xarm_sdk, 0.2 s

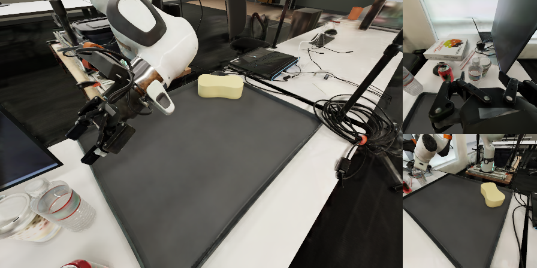R 600 -407 213, 7 -91 -41, -100 -6 -3, 89. Camera 910 -357 469, -51 46 -72, 67 74 1
arm.set_servo_cartesian([600.1, -406.5, 213.4, -176.2, -65.8, -89.7])
arm.set_gripper_position(849)

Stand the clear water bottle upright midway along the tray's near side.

arm.set_servo_cartesian([603.1, -417.6, 215.1, -179.9, -67.9, -85.5])
arm.set_gripper_position(846)
